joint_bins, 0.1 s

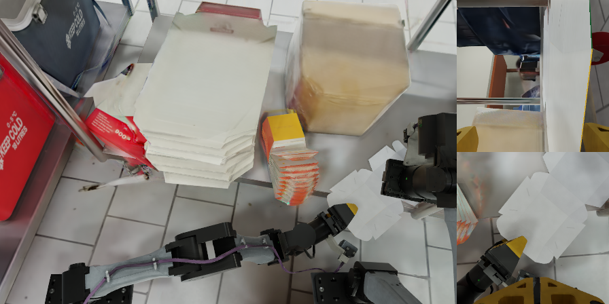R joints -4 61 78 -86 6 9, 191 -359 259, 35 -13 -93, -24 -97 4, 0. L joints -78 168 112 58 -15 90, 191 -342 20, 46 -89 4, 1 -4 -100, 64. Camera -34 -18 875, 43 0 -90, -1 -100 0

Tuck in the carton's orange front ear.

128 128 128 128 128 128 0 128 131 136 124 128 128 173
